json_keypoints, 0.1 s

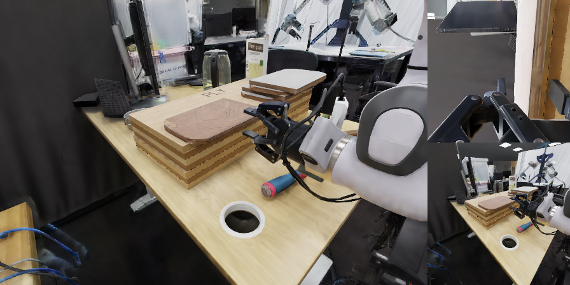R 479 177 146, 100 4 1, 1 1 -100, 55. Camera 164 513 357, 70 -51 -50, -61 -79 -4
{"arm": {"points": [359.5, 172.0, 144.8, 479.0, 177.1, 183.4, 479.8, 177.5, 108.8]}}

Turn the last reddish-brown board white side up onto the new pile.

{"arm": {"points": [373.3, 182.8, 134.1, 492.8, 192.2, 171.1, 492.9, 192.4, 97.4]}}
